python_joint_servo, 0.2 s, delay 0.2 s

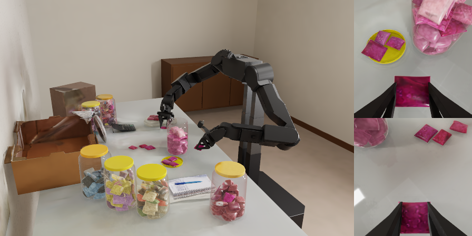R joints -39 51 64 -96 -55 16 35, 423 -168 64, 35 58 -74, 85 -53 -2, 35. L joints -6 -41 -12 115 41 -15 -49, 346 214 86, 56 -48 -68, -64 -76 1, 43. Camera 981 1630 809, -32 -88 -34, -94 34 0
right.servo_j([-0.677, 0.888, 1.118, -1.669, -0.967, 0.288, 0.603])
right.gripper.move(0.035)
left.servo_j([-0.096, -0.718, -0.205, 2.003, 0.712, -0.270, -0.855])
left.gripper.move(0.043)

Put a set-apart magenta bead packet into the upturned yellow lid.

right.servo_j([-0.612, 0.788, 1.175, -1.975, -0.859, 0.050, 0.820])
right.gripper.move(0.025)
left.servo_j([0.322, -0.647, -0.403, 1.688, 0.784, -0.447, -1.026])
left.gripper.move(0.033)
